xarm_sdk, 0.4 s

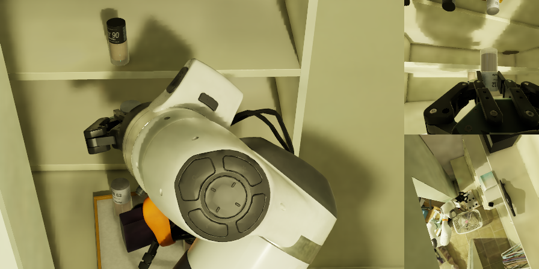R 686 -287 1030, 84 -35 -43, 38 92 0, 27. Camera 169 65 1504, 57 -52 -63, -68 -74 -1
arm.set_servo_cartesian([685.7, -286.6, 1029.9, -179.4, 64.8, 158.1])
arm.set_gripper_position(261)

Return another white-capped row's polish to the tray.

arm.set_servo_cartesian([679.3, -254.7, 963.1, -179.9, 64.5, 156.5])
arm.set_gripper_position(5)
